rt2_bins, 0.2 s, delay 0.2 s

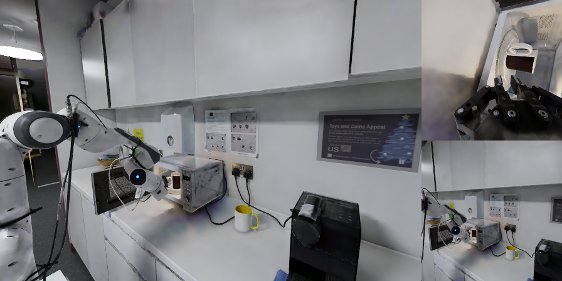R 630 83 120, 76 38 -53, 48 23 85, 24. Camera -13 -704 541, 80 58 -13, 58 -81 -2

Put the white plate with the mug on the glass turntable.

0 128 128 128 128 128 128 186
